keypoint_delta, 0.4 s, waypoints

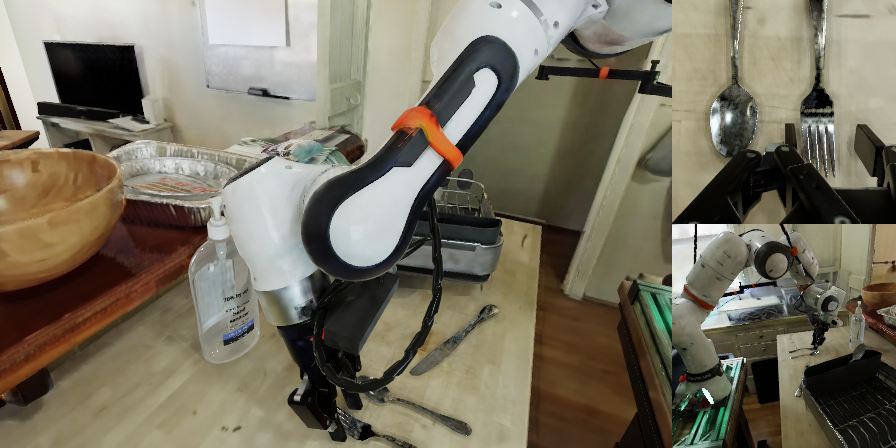R 28 460 336, 35 91 -20, -43 -3 -90, 45. Camera 480, 1 46 89, 100 -3 0

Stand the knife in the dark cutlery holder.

R501468504499499492501499501
